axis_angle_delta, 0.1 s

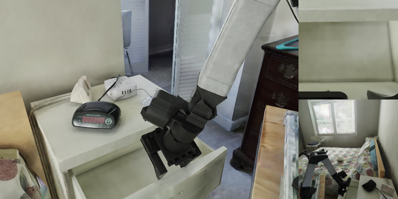R 266 195 150, 49 -1 -87, -2 -100 0, 73. Camera -84 498 617, 73 -49 -49, -56 -83 0

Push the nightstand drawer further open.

position: 0.0 -0.2 -0.2; rotation: -0.96 0.18 0.21 0.6; gripper: 7.4
